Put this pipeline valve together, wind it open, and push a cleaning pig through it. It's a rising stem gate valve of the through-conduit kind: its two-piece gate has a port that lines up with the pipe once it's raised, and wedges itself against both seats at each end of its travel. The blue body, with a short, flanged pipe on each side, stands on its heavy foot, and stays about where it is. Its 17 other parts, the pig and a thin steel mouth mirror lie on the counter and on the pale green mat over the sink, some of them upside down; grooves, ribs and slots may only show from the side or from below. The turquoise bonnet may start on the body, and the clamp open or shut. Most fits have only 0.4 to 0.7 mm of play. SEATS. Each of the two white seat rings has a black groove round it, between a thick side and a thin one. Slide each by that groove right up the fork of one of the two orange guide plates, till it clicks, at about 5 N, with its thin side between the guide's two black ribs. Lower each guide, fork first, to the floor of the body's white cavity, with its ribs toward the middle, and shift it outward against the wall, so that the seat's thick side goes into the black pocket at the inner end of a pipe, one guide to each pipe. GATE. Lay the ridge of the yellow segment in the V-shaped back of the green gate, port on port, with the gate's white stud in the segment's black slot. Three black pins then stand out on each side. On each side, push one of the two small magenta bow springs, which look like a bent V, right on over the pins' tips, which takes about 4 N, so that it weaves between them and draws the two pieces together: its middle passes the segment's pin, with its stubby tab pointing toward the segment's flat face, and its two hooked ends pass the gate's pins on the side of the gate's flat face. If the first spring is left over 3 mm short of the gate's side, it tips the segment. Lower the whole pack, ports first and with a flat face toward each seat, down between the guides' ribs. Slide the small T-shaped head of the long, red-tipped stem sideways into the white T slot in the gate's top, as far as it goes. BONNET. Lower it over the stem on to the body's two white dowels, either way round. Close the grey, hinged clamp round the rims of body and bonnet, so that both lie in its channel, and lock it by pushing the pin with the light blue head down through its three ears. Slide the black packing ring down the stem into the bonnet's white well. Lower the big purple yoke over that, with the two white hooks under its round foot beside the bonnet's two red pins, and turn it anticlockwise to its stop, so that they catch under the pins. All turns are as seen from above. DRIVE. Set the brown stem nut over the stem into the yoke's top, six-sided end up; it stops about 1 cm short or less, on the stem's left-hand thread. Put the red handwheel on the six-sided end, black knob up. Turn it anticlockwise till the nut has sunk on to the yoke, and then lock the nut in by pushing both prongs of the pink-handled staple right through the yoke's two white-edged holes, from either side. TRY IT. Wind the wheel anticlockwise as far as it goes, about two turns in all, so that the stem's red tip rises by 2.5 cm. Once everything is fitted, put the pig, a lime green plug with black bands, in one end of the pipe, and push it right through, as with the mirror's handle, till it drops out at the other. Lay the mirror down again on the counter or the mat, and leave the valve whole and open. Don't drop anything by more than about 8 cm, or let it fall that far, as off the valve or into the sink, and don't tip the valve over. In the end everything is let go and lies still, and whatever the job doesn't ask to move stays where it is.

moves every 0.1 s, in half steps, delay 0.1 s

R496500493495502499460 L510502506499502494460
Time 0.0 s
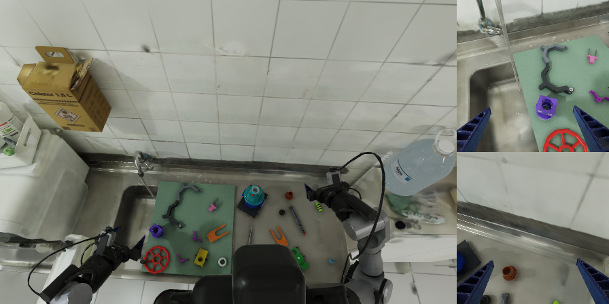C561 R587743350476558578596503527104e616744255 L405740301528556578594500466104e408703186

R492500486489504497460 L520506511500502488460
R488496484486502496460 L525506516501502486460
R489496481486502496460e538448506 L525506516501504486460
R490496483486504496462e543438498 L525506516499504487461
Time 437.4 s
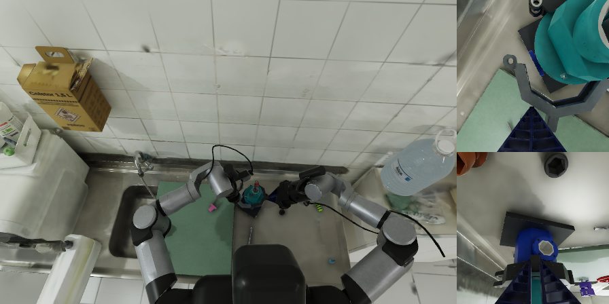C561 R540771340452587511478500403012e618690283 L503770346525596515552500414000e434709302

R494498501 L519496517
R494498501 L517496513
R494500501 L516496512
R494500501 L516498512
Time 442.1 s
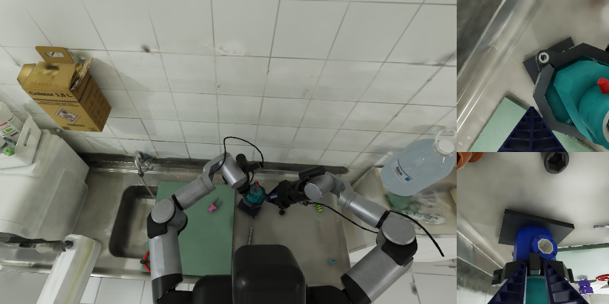C561 R540770340451586511478500402025e618690283 L513769353525596515551500414000e447707305

R509482499 L492486507
R509482495 L491482508
R514480492499502498500 L488478507
R517476493 L489472509
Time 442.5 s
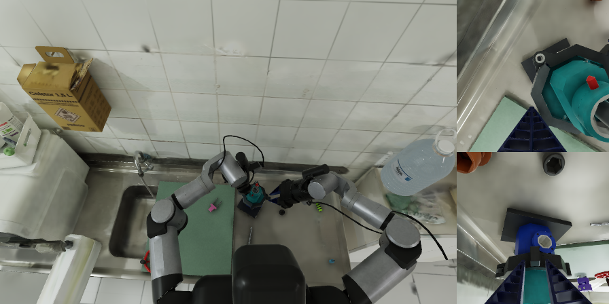C561 R542766339451587512477500403027e619689281 L513766353526595514550499413000e447706305

R512480493498500497500 L491476508
R515490489496502493500 L489474509
R517494486495506491500 L489472509503498501500
R523498480492506491500 L490468510
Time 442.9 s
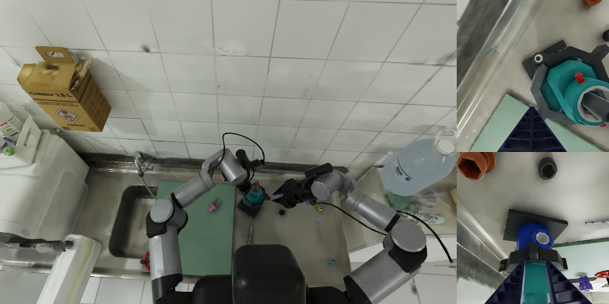C561 R546764337455589511474499403027e620686279 L513761353526595515550500413000e447703305

R521498481492504491500 L491468508
R521498481494506490500 L491468508503498498500
R518498483494506490500 L491474508
R520500482492504491500 L491476508
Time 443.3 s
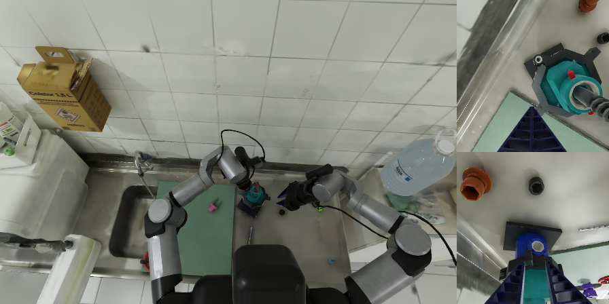C561 R550763334462592508470496405027e620684277 L513755353528595516549500413000e447701305

R521502481492504491500 L492474507
R525502479493506488500 L491474508502496499500
R522500478493506488500 L491476508503496498500
R522500478491506489500 L489476509
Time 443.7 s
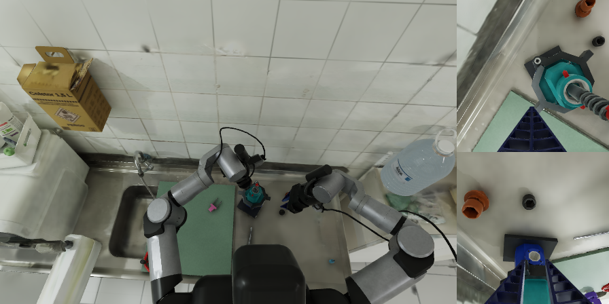C561 R554763330469595504465493406027e621682276 L513750353528594516550500413000e447699305

R517500486493504492500 L492480507
R517502486496504493500 L491490508
R521504481494506490500 L490498506
R522504478493506488500 L490498506e489488497
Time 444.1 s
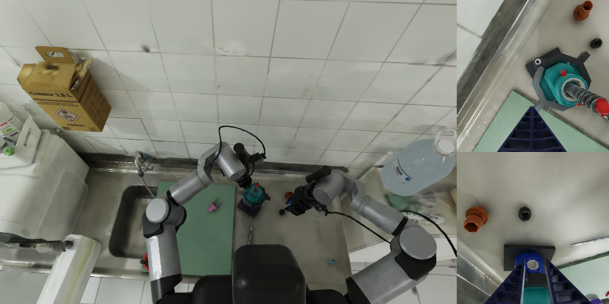C561 R558764326475597501461491408027e621681275 L514748353529594517550500413000e446697305

R520502479494506490500 L490498506e489488497
R522504478492506491500 L489498509
R520504482493504492500 L494500506
R518504483495504491500 L497502502
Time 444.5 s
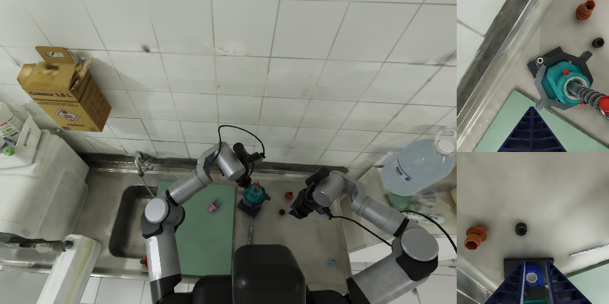C561 R562764323481598498456489411027e621680275 L513748354528594518551501414000e446696305

R520504479494506490500
R521506476492506491500
R522506478492506491500
R522506478493506488500
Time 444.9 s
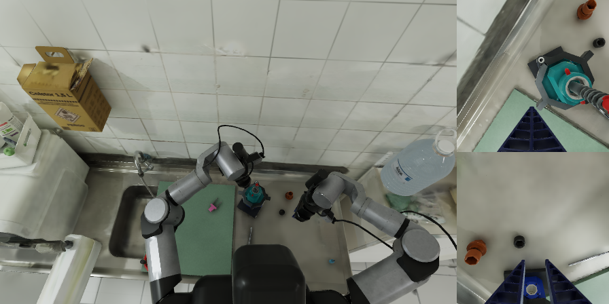C561 R566765318488599493451488413027e621679274 L512748354528594517551501414000e446696305

R520506482494504490500
R519506480493504492500e503508501
R520508479492506491500
R519508477494506490500 Le495490499
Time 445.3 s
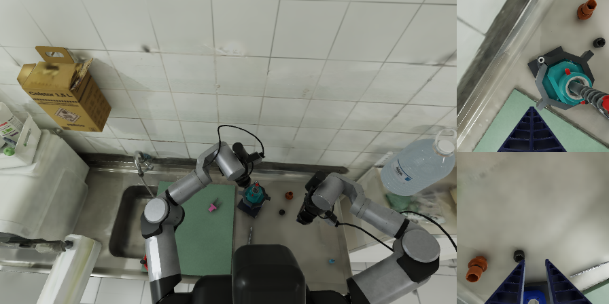C561 R571766315494599489447488416027e621680274 L512748354528594517551501414000e446696305

R520508479494506490500 Le495490499
R521508476492506491500
R520508479492506491500
R519508480494504490500
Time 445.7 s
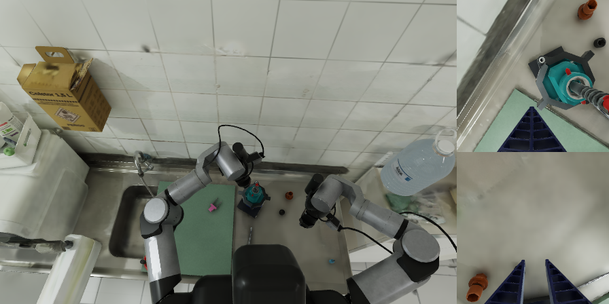C561 R574768310500599485442488420027e622680274 L512748354528594518551501414000e445695305

R519510480494504490500
R519510477492504491500
R519510477492506491500
R519512477492506491500
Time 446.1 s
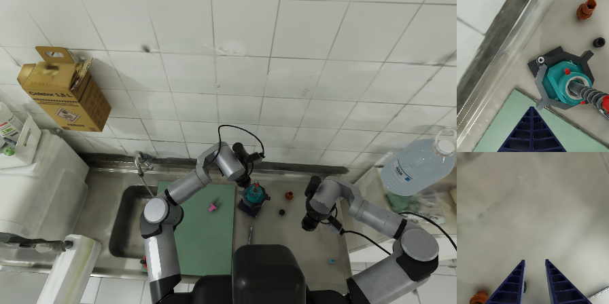C561 R578769307506598480438488423027e621680274 L512748354528594517551501414000e445695305

R520512475492504491500
R513508483494502494500
R513508483494504494500
R517510481495506491500
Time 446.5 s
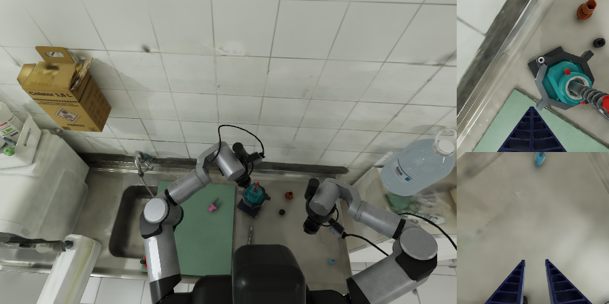C561 R581771303510597476435488425027e621681275 L512748354528594517551501414000e445695305

R521512476494506490500
R520512475492504491500
R519512477492504491500
R519512477492506491500
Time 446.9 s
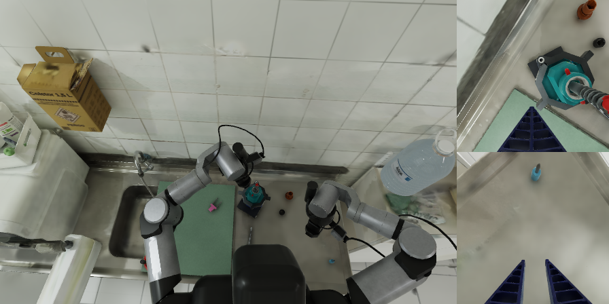C561 R585773299516595472431490428027e621681275 L512748354528594517551501414000e445695305

R513508483493504492500
R513508483493502492500
R517510481495504491500
R519512477492506491500
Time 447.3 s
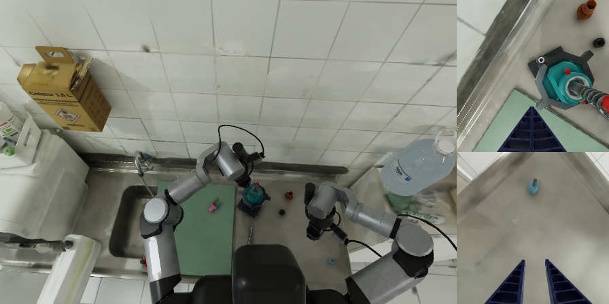C561 R588775296520592467428491431027e621682276 L512748354528594518551501414000e445695305

R521512476492506491500
R520514479492506491500
R519512477492506491500
R513508483496504493500
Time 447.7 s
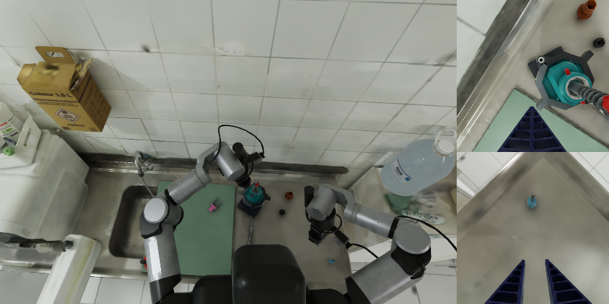C561 R592777291524589462424492435027e621683277 L512748354528594518551501414000e445695305

R514510485496504493500
R517512481493504492500
R519512477492504491500
R519512480494506490500
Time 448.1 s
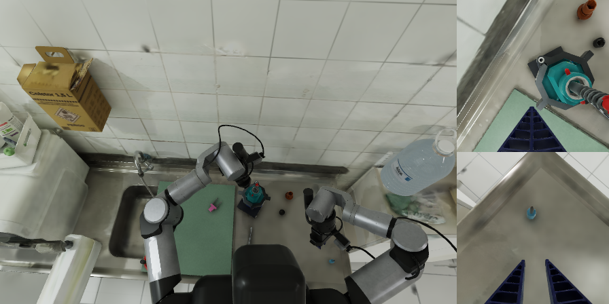C561 R595779288527587458422494438027e621685277 L512748354528594517551501414000e445695305

R515510482493504492500
R513508483494504494500
R514508485496504493500
R513508486496504493500
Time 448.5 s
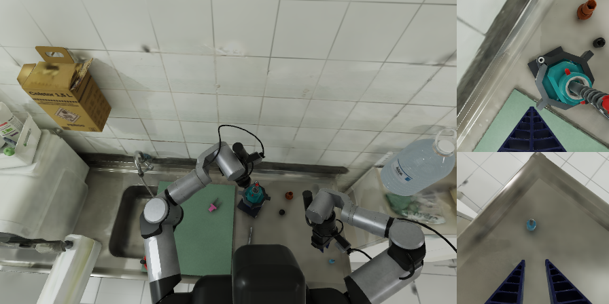C561 R598781285530584454420496441027e620686278 L512748354528594517551501414000e445695305

R511508487494502494500
R510506490495502496500
R508506491497502495500e504514500
R508506491e504514500
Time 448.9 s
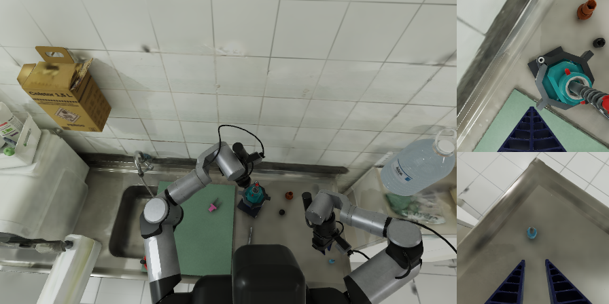C561 R600783283532581452418498442027e620687279 L512748354528594517551501414000e445695305

R505506493496502498500
R506504494
R507504492498502497500
R507502492
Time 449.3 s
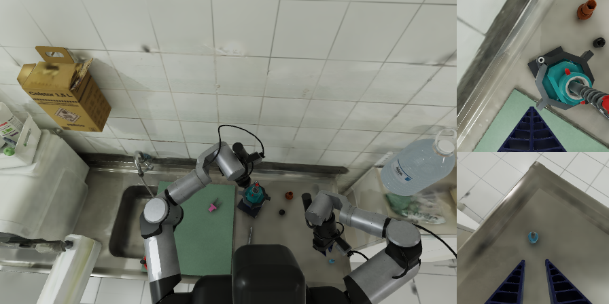C561 R600784282532580450418498443027e621689279 L512748354528594517551501414000e445695305

R505502493496502498500
R505504493
R505504493498502497500
R505504493
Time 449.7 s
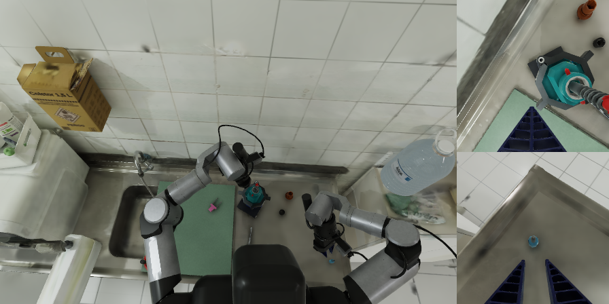C561 R601784281533579449417499445027e621689279 L512748354528594517551501414000e445695305

R505504493496500498500
R507504492
R505502493498502497500
R505502493
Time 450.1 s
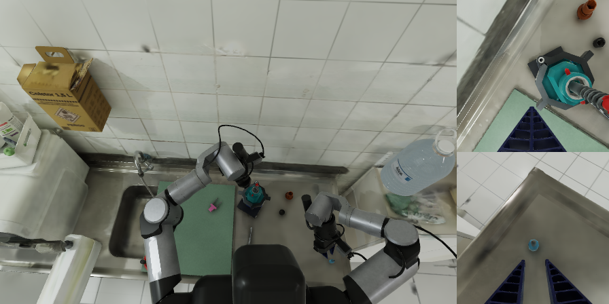C561 R602785280534578448416500446027e620690279 L512748354528594517551501414000e445695305

R506502494496500498500
R504502495
hold
hold
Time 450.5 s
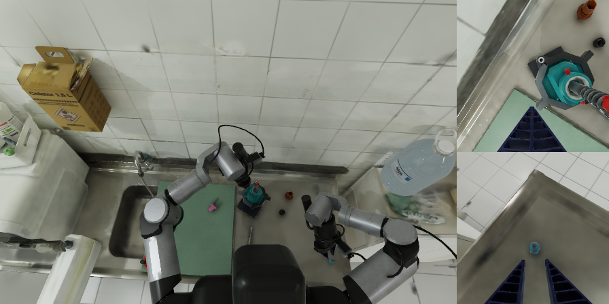C561 R603785279534577447416500446027e620690279 L512748354528594517551501414000e445695305

hold
R504498491
R506498487
R509498488
R508500491
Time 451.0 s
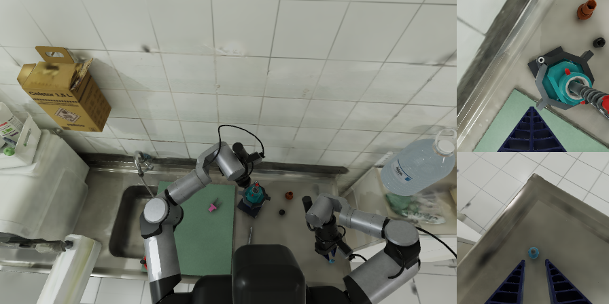C561 R604785277534577446416500446027e621690278 L512748354528594517551501414000e445695305

R507500492
R507498492
R507498492
R505500493
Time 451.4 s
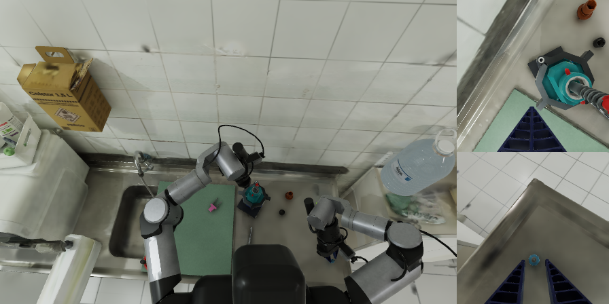C561 R605784275534577446416500446027e622689277 L512748354528594517551501414000e445695305

R502500496
hold
R501500502502500499473
R501502502502500499473
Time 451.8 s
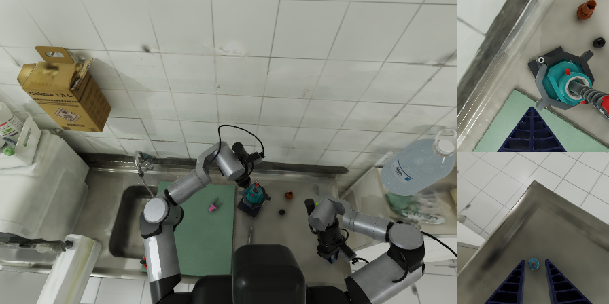C561 R605784275535577446416500446014e623689276 L512748354528594517551501414000e445695305

R501502502503500501486
R501500502501500502495
R501500502500500500495
R501500502500500500495
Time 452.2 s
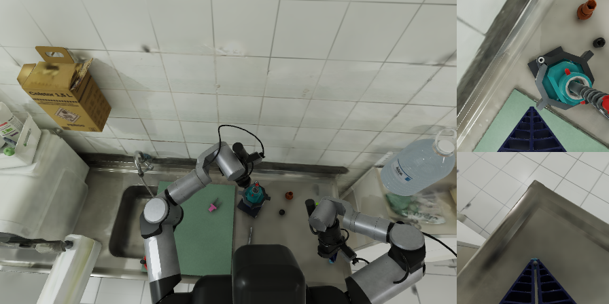C561 R605784275534577447416500446006e623689276 L512748354528594517551501414000e445695305

hold
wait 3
R498492501 L501504490501508490528
R499484503 L502510480504516484528
R498480501 L499518475504518484520
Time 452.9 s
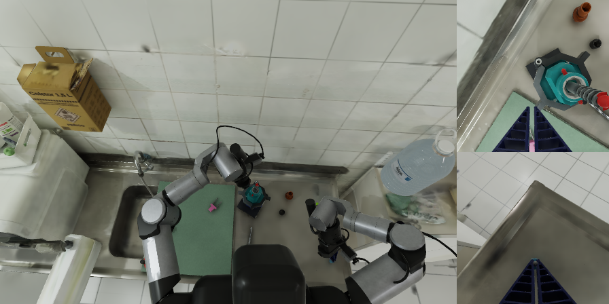C561 R605783275534577447416500446006e623688275 L512749353535592518546500411024e441696304

R497484502 L502516471502514487500
R496486500 L499514470499508491500
R496486500501498502495 L501512469500508493500
R496486500 L502512471500508493500
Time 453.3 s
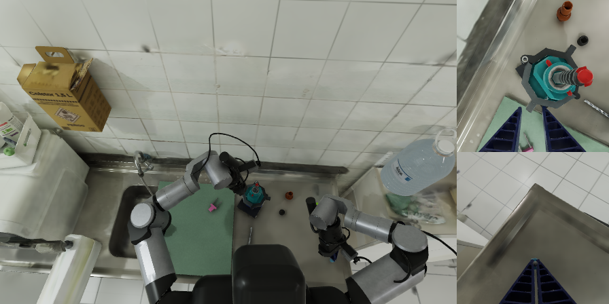C561 R605780275534578447416500445006e623687275 L513751347543589516539498408027e433701302

R496486500499498503495 L502512471500508493500
R496488500498498504495 L502512471500508493500
R496488500 L501512469500508493500
R498490501501498502495 L500508479500504496500
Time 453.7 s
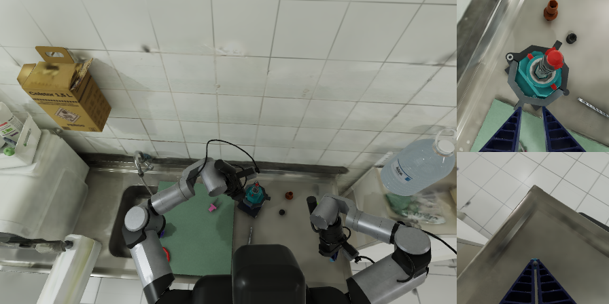C561 R604778276533578447417498444006e623686274 L513754341548587514534496406027e428704300

R493494504500496504495 L501508481500504496500
R489494504500496507495 L505508476499504494500
R485494506499496510495 L502514471499506494500
R485496506501494509495 L502512471499506494500
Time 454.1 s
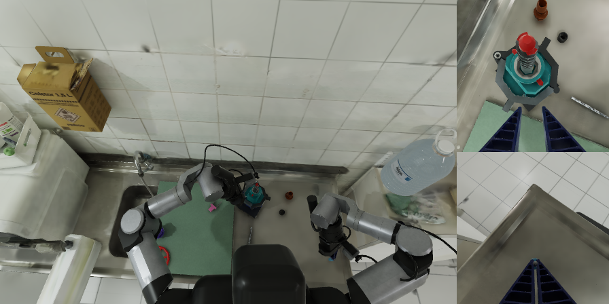C561 R602777276531579448419494442006e624685273 L513755337552585512531495405027e424706298

R485496506500494507495 L502512471499506494500
R484494504498494508495 L504512470499506494500e486526487
R485494506499496510495 L502512471499504494500e486526487
R490496506500496507495 L502510476500504496500
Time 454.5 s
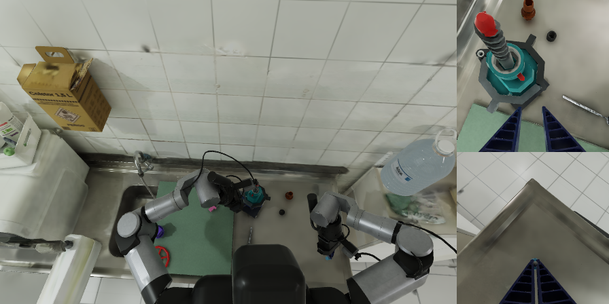C561 R600776278528581448422488439006e623685273 L514758331555583509527493404027e421710296

R487498505501496506495 L503510477500504496500
R482498505500496507495 L505512476499504494500
R482496505499494510495 L506514474499504494500
R483496507501494509496 L505512472500504496500
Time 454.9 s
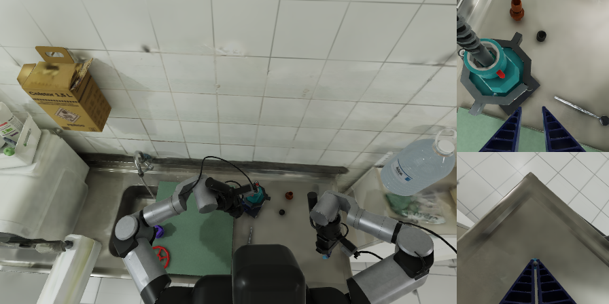C561 R597776279526582449425484436006e623685273 L515760326559581507524491403027e418713294

R483496507501496509495 L505512472500504496500
R482498505499494510496 L504512475499504494500
R482498505500494507495 L504514475499504494500
R486498503499496505495 L503510477
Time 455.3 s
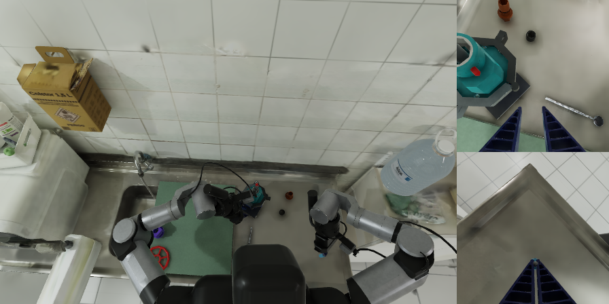C561 R594776280523584450428480434006e623685274 L516762321562578505521490403027e416715292

R484498504500496507496 L505512476498504497500
R482498505501496509496 L507514475497504495500
R481498506501496509496 L506516474497504495500
R481498506499496510495 L506516474499504494500
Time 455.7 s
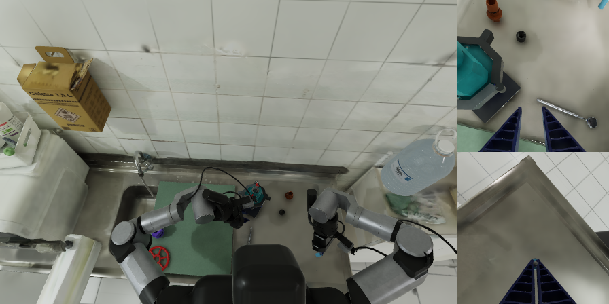C561 R591775281519585451431476432006e623685274 L517765317565576503519488403027e414718290

R481500506499494510496 L506516474499504494500
R482500505500494507495 L506516474497504495500
R481500504500496507496 L507516473e497526488
R484498504500496507496 L505514476498502497500e498524489
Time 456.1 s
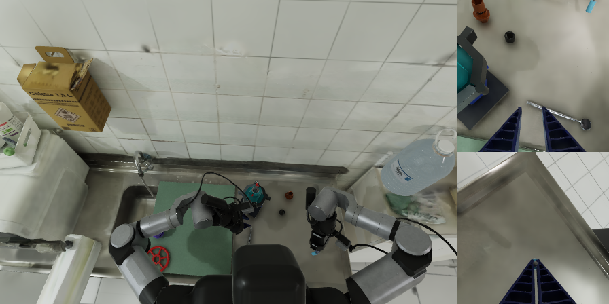C561 R587775283516586451435472429006e622685275 L518768312567574501516486402027e413721287

R480500505499494510496 L509510476497504495500
R472502507500494512496 L510512478499504494500
R470502508501494513496 L511514475499504494500
R471500510501492513496 L512516472497504495500
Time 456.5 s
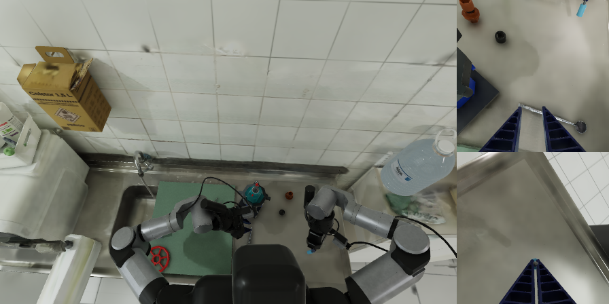C561 R582776284511587452441467426006e621686277 L520770307570571498513485402027e412725285

R473500509501494513496 L513514474497504495500
R481500504500496507496 L508508482
R483500503500496507496 L502504492
R476500507500494512496
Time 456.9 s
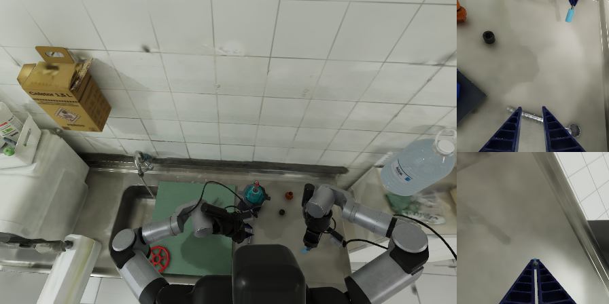C561 R578776286507588453446464424006e621686278 L521772304572570496512483402027e412727284

R471502510501494513496
R471502510500494512496
R470502508500494512496
R480500505501496509496
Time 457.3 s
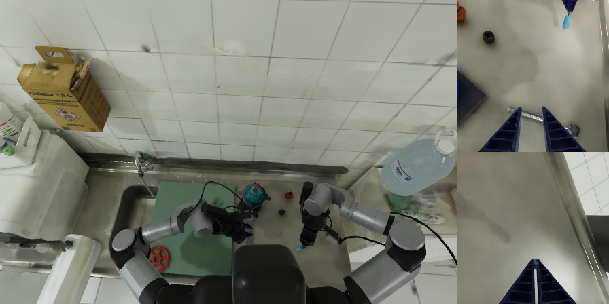C561 R572776288501589454453460421006e620687279 L521772304572570496512483402027e412727284

R480500505501496509496
R474502508502496511496
R471502510501494513496
R470502508501494513496
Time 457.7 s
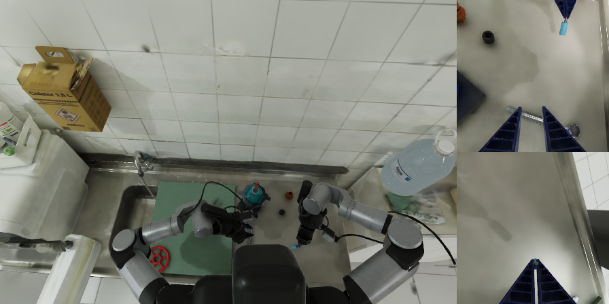C561 R568777290496589455460457419006e619688280 L521772304572570496511483402027e412727284

R470502508501496513496
R480500505501496509496
R481500506501496509496
R474502508503494512496
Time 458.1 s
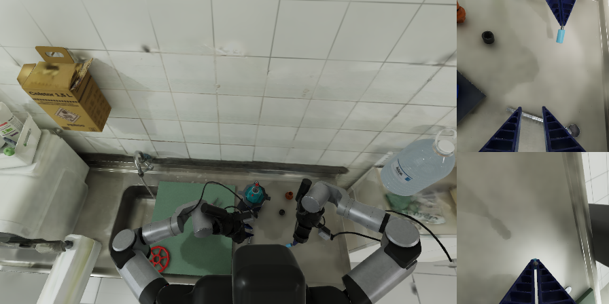C561 R563777291490589456466455417006e619689281 L521772304572570496511483402027e412727284

R470502508503494512496
R470502508503496512496
R470500508501496513496
R481500504501496509496
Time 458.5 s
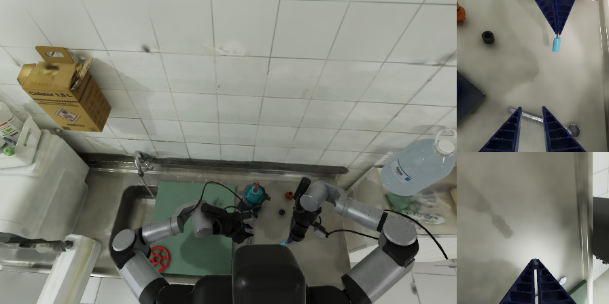C561 R557778293484589457473454415006e618691282 L521772304572570496511483402027e412727284

R481500506503496510496
R474500508503496512496
R470500508502496515496
R471502510503496514496
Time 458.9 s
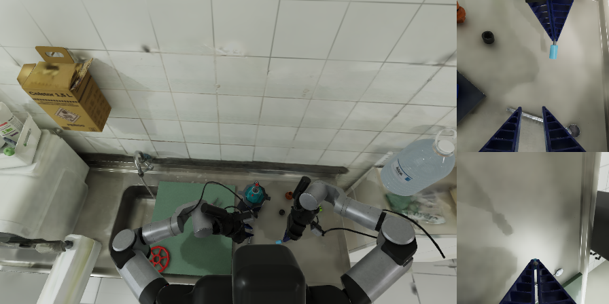C561 R552778295478588459479454414006e618692283 L521772304572570496511483402027e412727284

R471502510503496512496
R470500508503494514496
R471498510503496514496
R471498510503496514496
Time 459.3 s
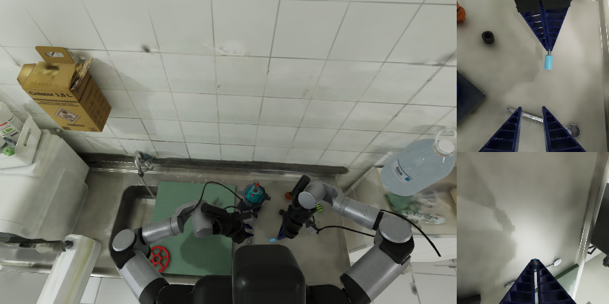C561 R547778298470587461486455412006e617694284 L521772304572570496511483402027e412727284

R471498510504496516496
R476500507503496512496
R481500506503498512496
R479496507504498511496
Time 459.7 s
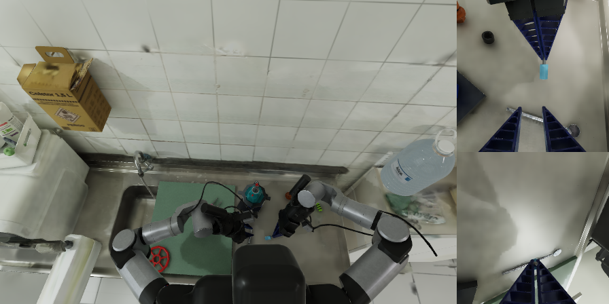C561 R542778300463585462494457410006e617696285 L521772304572570496511483402027e412727284

R482496508503498510496
R482496505503496510496
R484498504503498510496
R484498504503498510496
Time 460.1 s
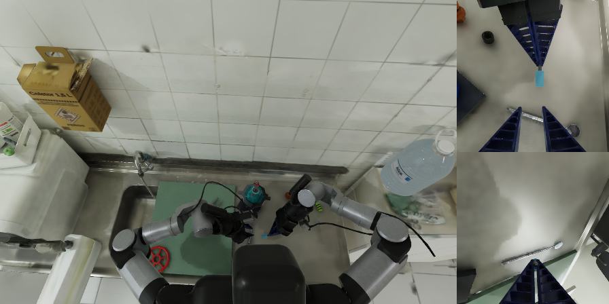C561 R539778301458584464498460408006e617697285 L521772304572570496511483402027e412727284

R486498503502498508496
R489498502
R492498502501500506496
R490496503502500508496e504514495
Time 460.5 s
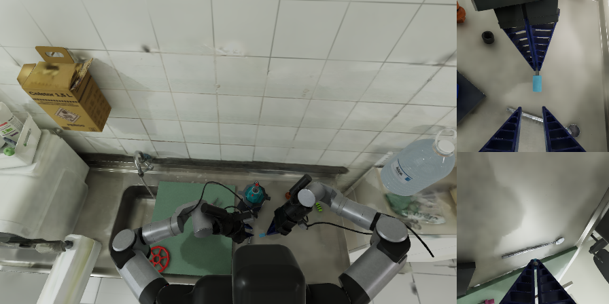C561 R536778302455582466501462408006e617699284 L521772304572570496511483402027e412727284

R492496502501500506496
R492496502500498504496
R492498502500498504496
R492498502501500506496
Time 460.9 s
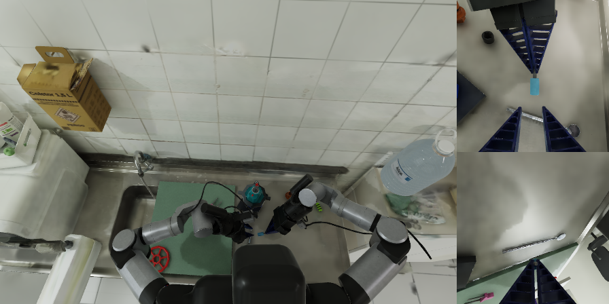C561 R535777303452581466503463407006e618700284 L521772304572570496511483402027e412727284

R492498502501500506496
R493496500503498505496
R492496502
R494496501500500504496
